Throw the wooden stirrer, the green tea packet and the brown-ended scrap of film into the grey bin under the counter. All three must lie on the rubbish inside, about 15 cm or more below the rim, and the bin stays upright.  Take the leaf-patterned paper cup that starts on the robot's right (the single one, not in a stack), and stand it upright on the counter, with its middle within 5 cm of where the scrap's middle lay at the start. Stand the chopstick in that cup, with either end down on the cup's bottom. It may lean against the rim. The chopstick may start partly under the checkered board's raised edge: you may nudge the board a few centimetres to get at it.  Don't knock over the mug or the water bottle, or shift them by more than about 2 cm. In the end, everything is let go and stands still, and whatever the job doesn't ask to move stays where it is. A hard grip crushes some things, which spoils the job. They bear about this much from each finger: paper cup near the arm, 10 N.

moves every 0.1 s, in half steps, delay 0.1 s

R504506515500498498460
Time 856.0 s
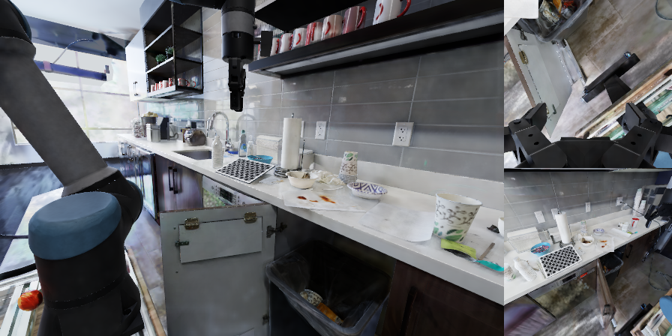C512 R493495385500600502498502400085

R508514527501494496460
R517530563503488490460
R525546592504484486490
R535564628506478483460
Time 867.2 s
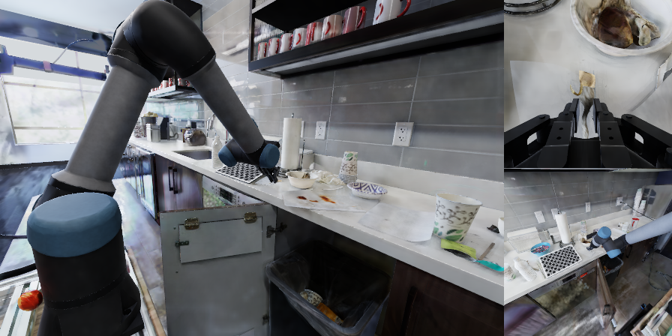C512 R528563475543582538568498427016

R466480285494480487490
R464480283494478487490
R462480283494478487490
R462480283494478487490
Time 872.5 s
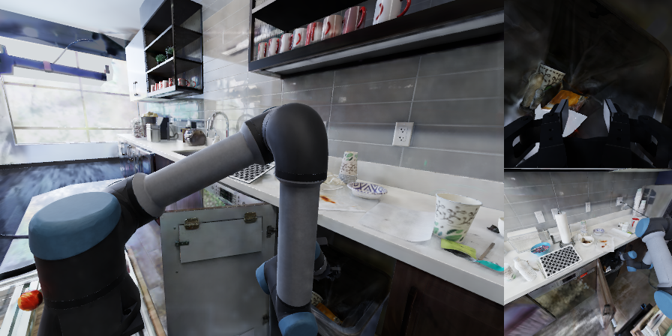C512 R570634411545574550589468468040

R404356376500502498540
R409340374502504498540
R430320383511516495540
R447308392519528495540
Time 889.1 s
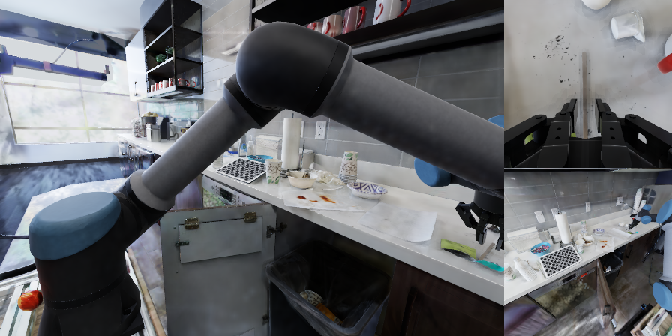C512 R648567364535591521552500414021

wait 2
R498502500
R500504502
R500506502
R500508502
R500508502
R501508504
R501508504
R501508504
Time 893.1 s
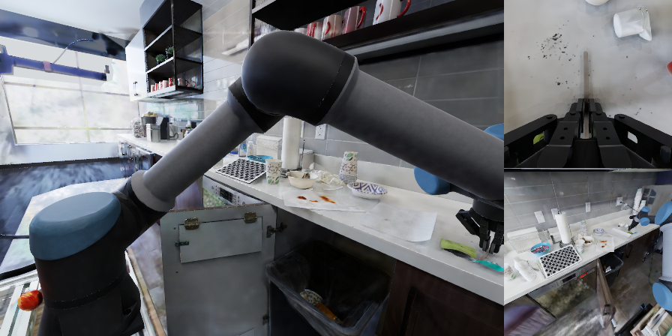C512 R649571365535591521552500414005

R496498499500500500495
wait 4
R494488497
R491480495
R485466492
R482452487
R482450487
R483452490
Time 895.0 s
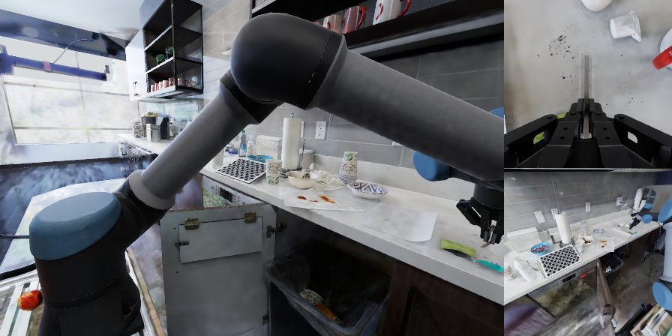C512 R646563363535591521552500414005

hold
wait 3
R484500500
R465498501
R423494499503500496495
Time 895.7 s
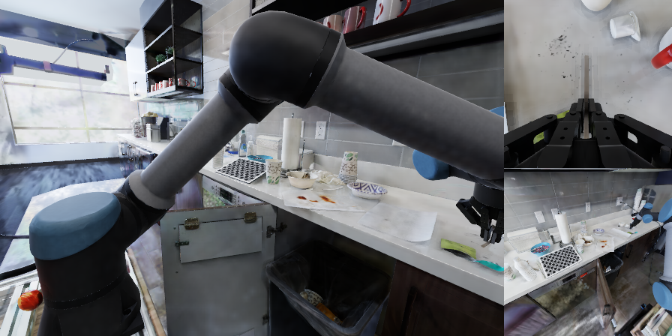C512 R645563363535591521552500414005

R385490500505500495495
R345486498507498493495
R312484498509498491495
R292482497509498491495
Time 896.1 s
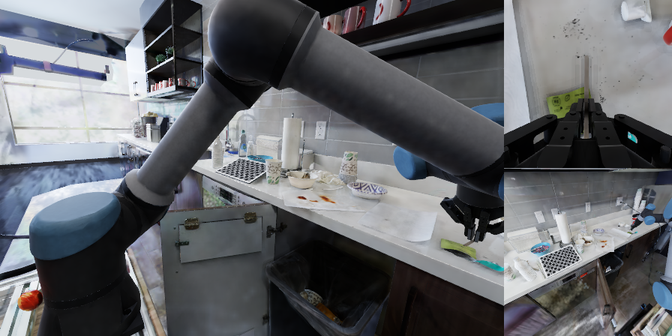C512 R633562363536590523552501415005

R280482497509498491495
R276482499509498491495
R272482498509498491495
R272488500512498490495
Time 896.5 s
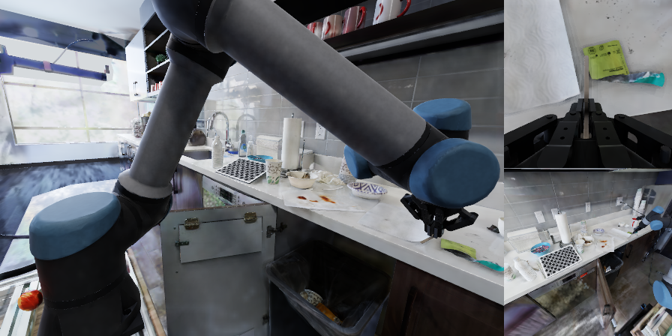C512 R604560362540588527553502415005

R271492504512498490495
R283524520512498490495
R295556536512498488495
R332600557512498490495
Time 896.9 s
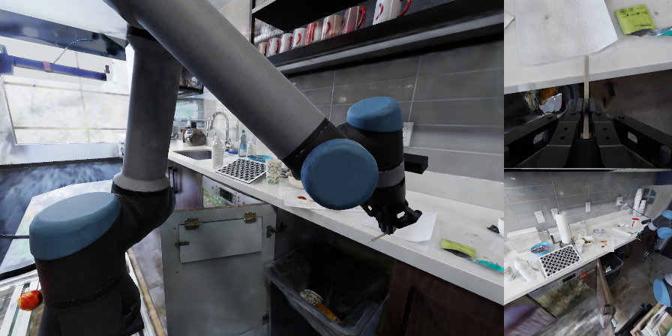C512 R580559363543585531554504416005

R364636574512498490495
R397662587512498490495
R418680596512498490495
R431688601511498491495
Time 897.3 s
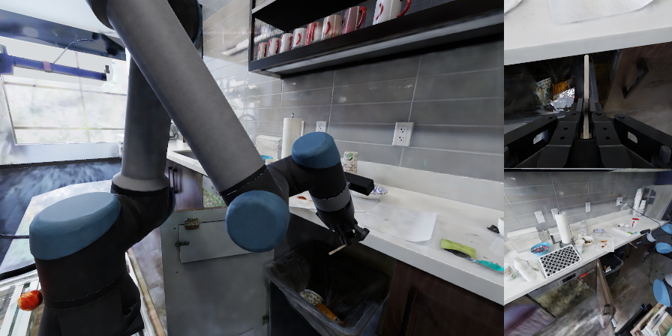C512 R563574371547581535554505416005

R437694604511498491495
R444694611511498491495
R449694618511498491495
R461686632509498493495
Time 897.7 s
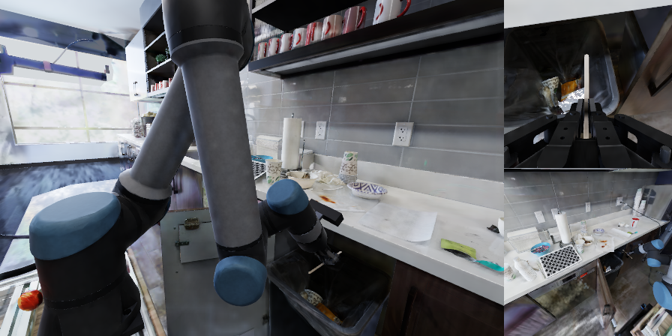C512 R556597383550577540555507417005

R472680643507498495495
R488666660
R500656672
R509644677
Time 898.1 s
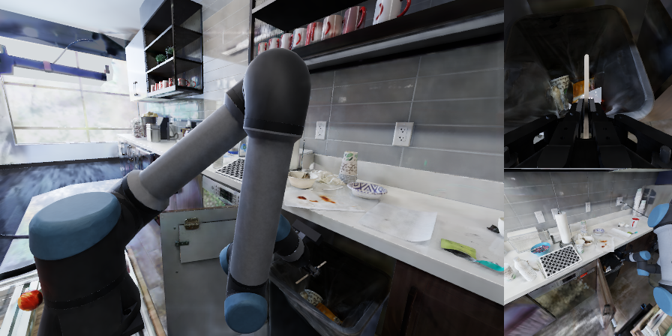C512 R553618399551575542556508418005

R515634682
R517618666
R517604652
R513582621
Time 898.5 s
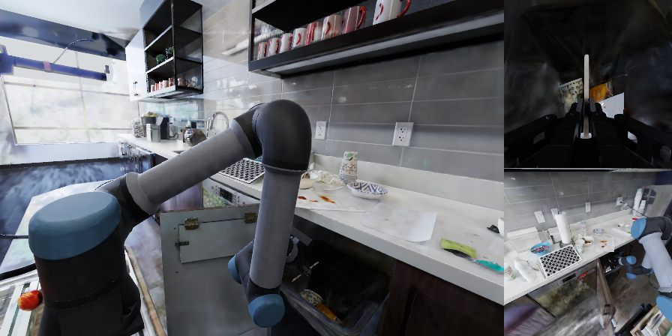C512 R555633420551574543556508418005

R509566594
R505546563
R503530539
R499520522500502502525
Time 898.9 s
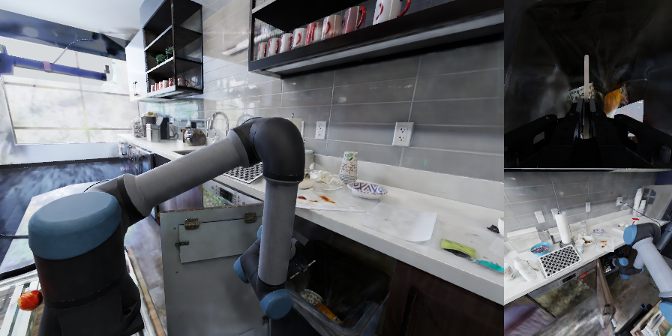C512 R557641432552574543556508418005

R499514510500502502525
R497510506500500502525
R497510504500500500525
R498508502500500500515
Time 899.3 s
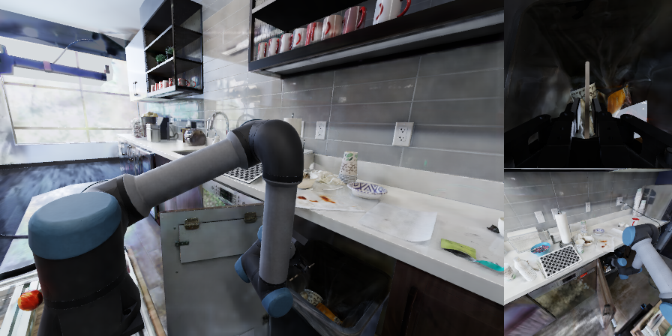C512 R557642434551574543556508418022

R498506502
hold
hold
hold
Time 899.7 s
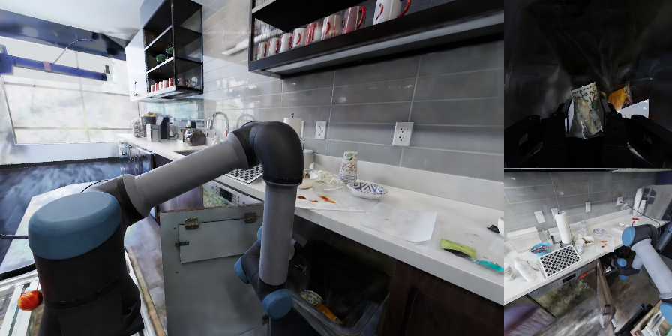C512 R556643434551575542556508418030

hold
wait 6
R495484489
R489472478
R476438452
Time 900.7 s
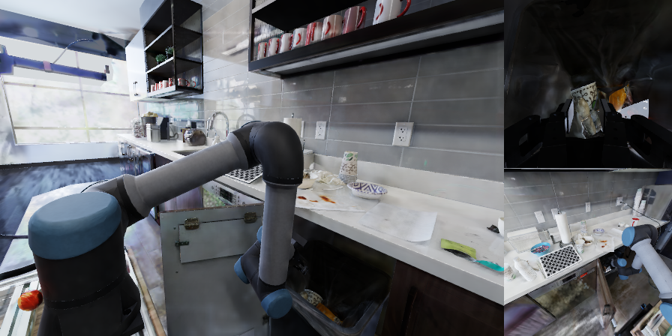C512 R556643434551575542556508418030

R464408428
R455374405
R449350386
R457330377496494499506
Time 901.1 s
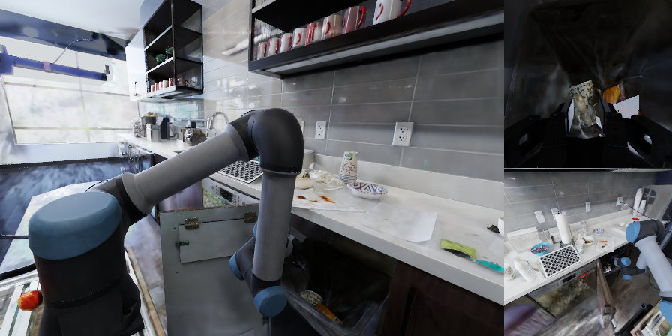C512 R552633427551575542556508418030

R465320372494488501506
R486312373486474502506
R502310373477460505506
R521308378471450504500
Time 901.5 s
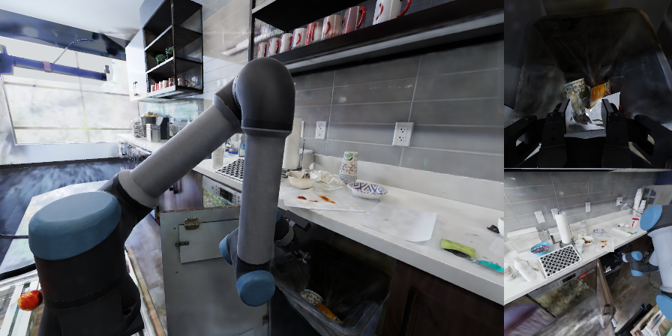C512 R549612412549576543560506420035

R533308379469444506500
R541306381467442505500
R547306383467440505500
R559306383467438505500
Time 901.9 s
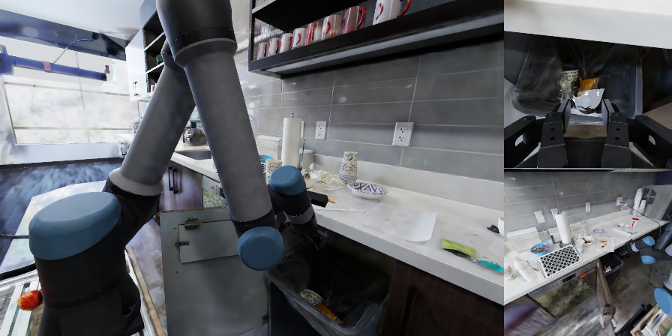C512 R553587395536584541578497437036

R569308382465438507500
R595326384465436507500
R619342385463434507500
R648376394463434507500
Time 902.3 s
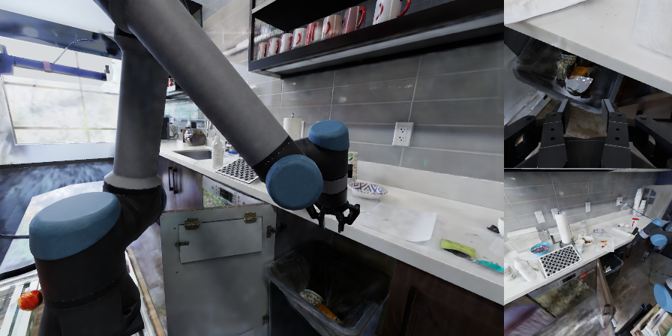C512 R562568383525590537590493458036

R674404399463434507500
R693432406465436507500
R704452412465438507500
R710466414465438507500
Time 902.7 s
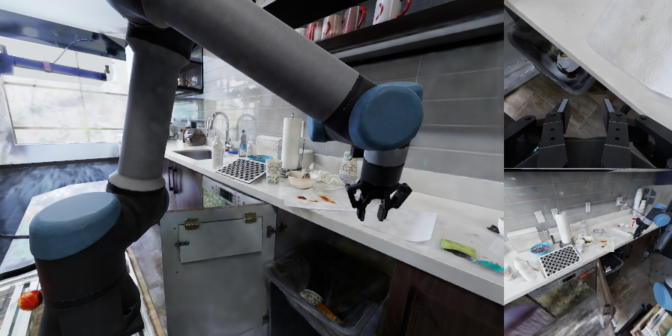C512 R581555371513595528598491485036

R714472417465438507500
R709482420467440507500
R703490421467440507500
R672518429469444506500
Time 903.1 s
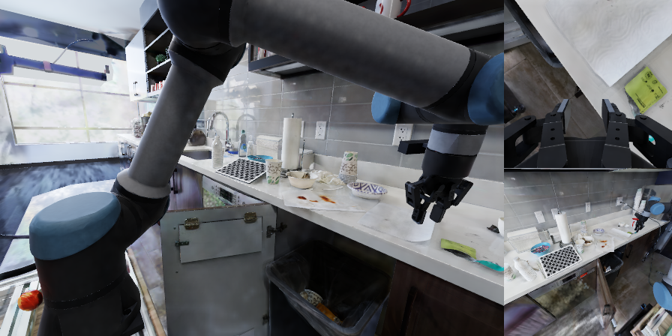C512 R607551361505599515599493512036

R642544435471448506500
R600556447477458505500
R568562459481468503500
R540548473488480502500
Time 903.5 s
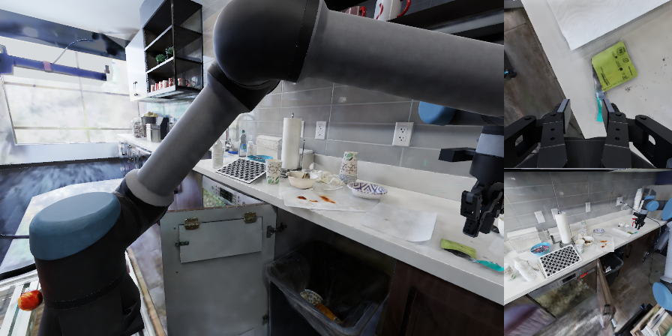C512 R625555353501600504594498533036

R522534485494488503500
R511520493496494501500
R506512499
R504508501
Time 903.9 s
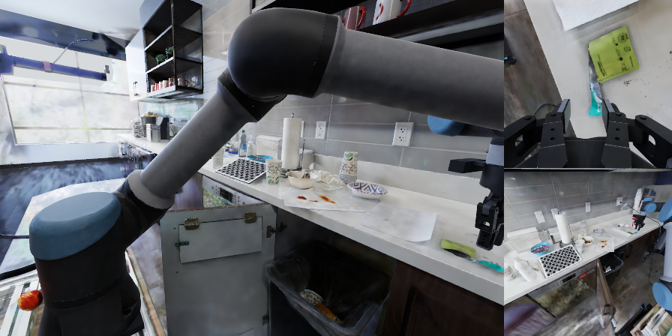C512 R629559350500600500592500539036

R502506502
R502504502
hold
hold
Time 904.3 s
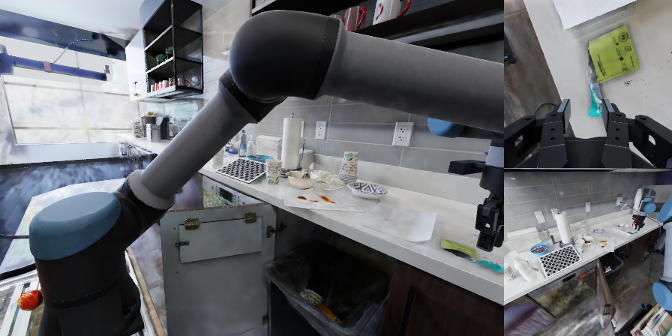C512 R629560350500600500592501540036

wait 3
R508512497
R519526495500498500500
R523542493
R527554492
R521558493
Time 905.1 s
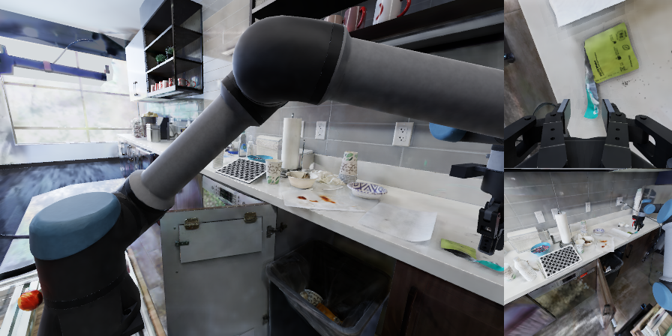C512 R631562350500600500591501540036

R515556492
R509542493
R505528495
R501518494
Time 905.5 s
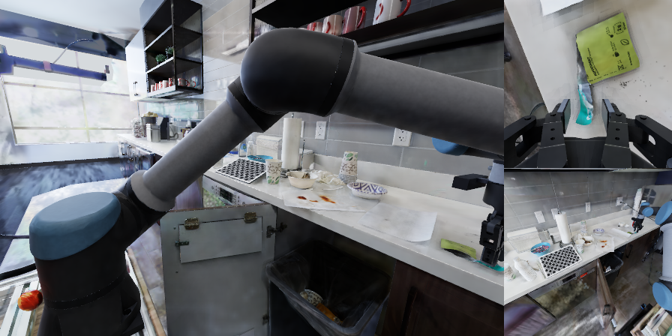C512 R633568350500600500591500541036

R499512494
R499508496
R499504496
hold
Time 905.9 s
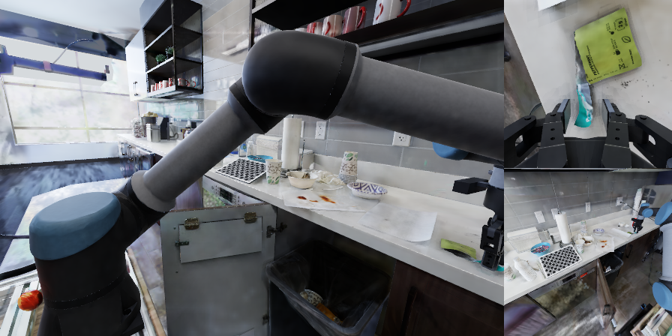C512 R633570349500600500591500541036

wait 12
R500498502
R500500502
R500502502
R500504502
R500506502
R498508502
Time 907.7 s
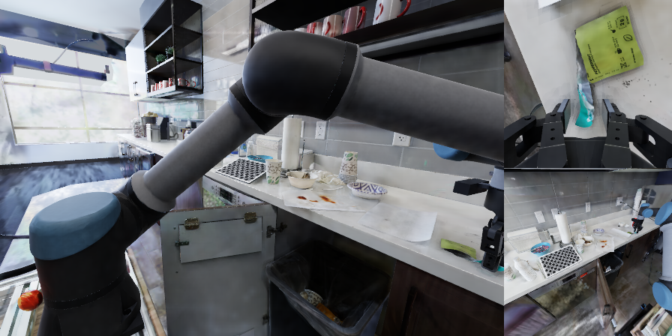C512 R633571349500600500591501541036

R498510502
R498512502
R498512502
R498514502
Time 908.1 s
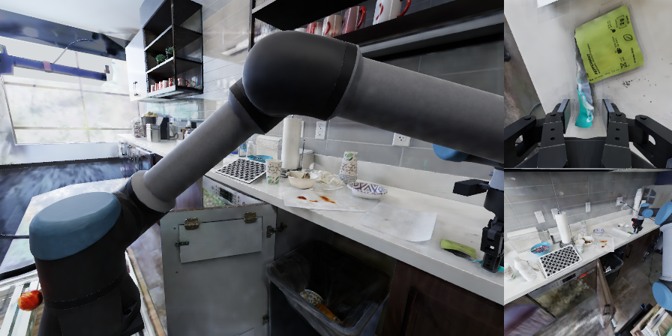C512 R633571349500600500591500541036

R498514502
R498516502
R498518502
R498518502
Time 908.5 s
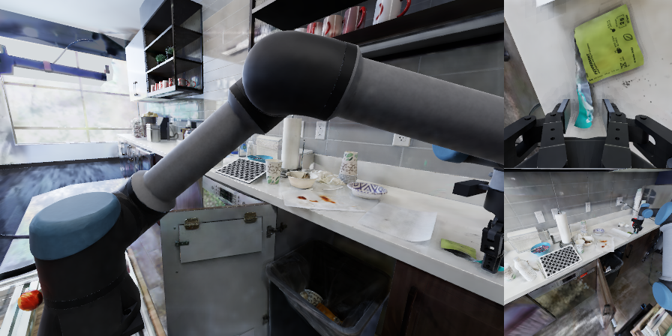C512 R634571349500600500591500541036

R496520501
R496520501
R496520501
R496520501
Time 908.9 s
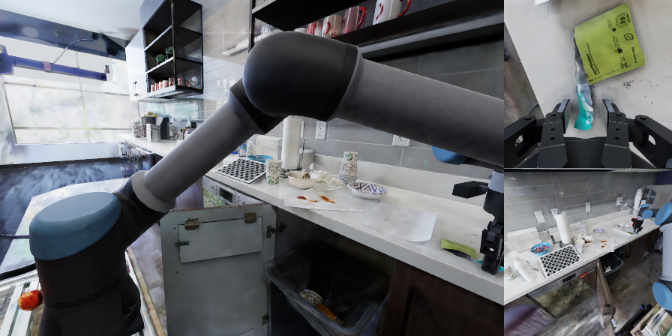C512 R634572349500600500591500541036

R500500500
R500500500500500500500
R498498500
hold
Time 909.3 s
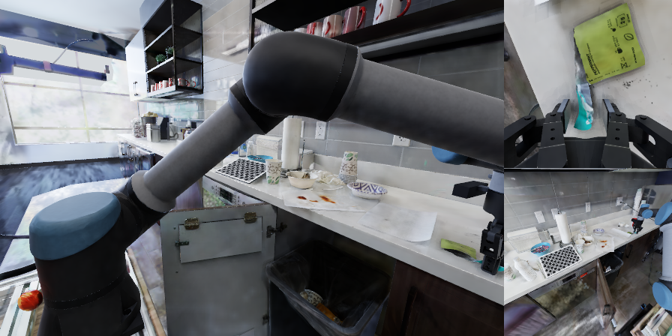C512 R634572349500600499591500541036

R500502500
hold
R498502500500500500464
R498502500500500500464
R498502500500500500464
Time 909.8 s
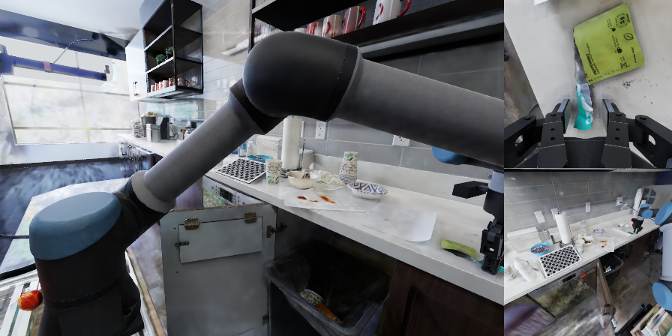C512 R634572349500600499591500541036

hold
R498500500500500500476
R498500500500500500483
R498500500500500500483
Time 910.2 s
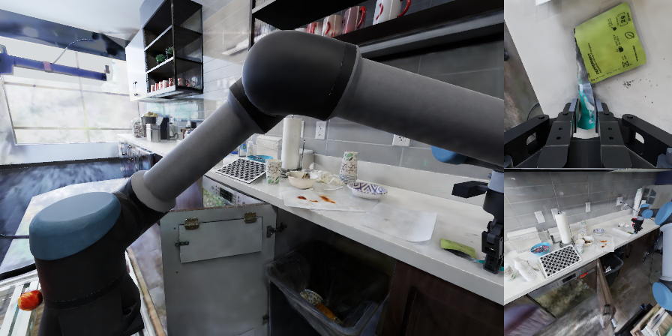C512 R633572349501600499591500541017

R498500500500500500483
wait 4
R500490500
R500480500
R500462500
R502446500
R502444500
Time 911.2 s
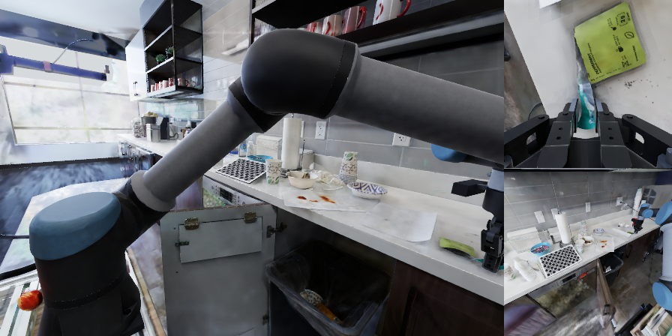C512 R633571349500600499591500541017

R504448501
R504460501
R504472501
R504480501
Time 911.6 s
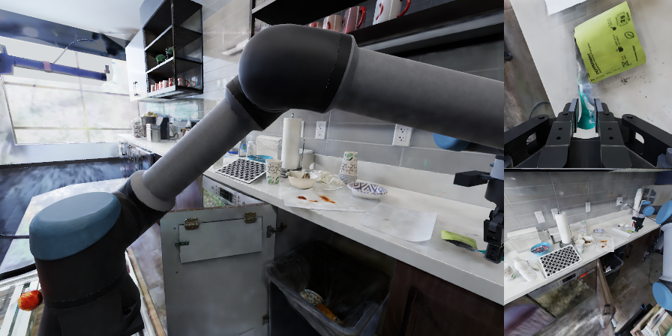C512 R633565349500600499591500541017

R504486501
R504488501
R506490501
R506492501
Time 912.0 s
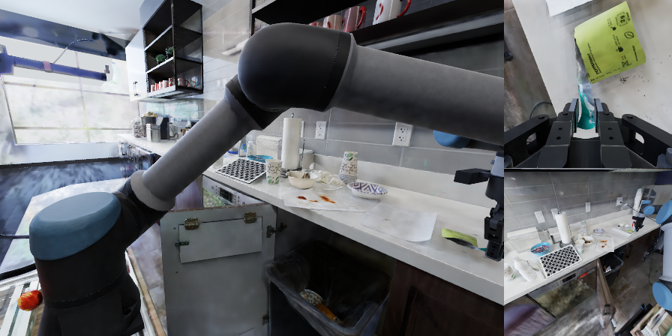C512 R633564349500600499591500541017

R504494501
R502496500
hold
hold
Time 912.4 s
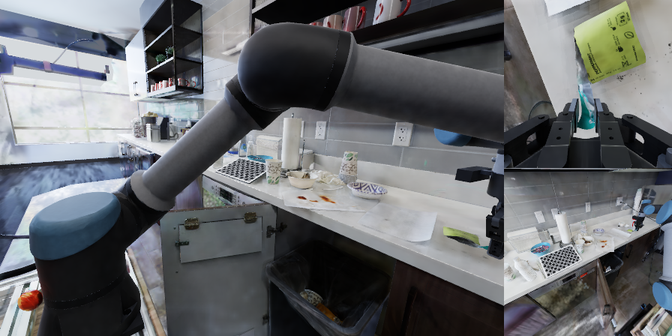C512 R633563349501600499591499541017

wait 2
R487494490502500498490
R474486480505500497490
R436476467509500491490
R401468454512500486490
R357472456517500480490
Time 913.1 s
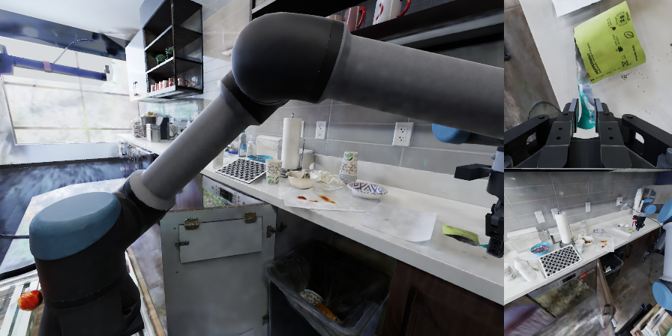C512 R630561347503600501591497541017

R321478463519500476490
R296486473522500475490
R280492483524500475490
R276512497524500473490
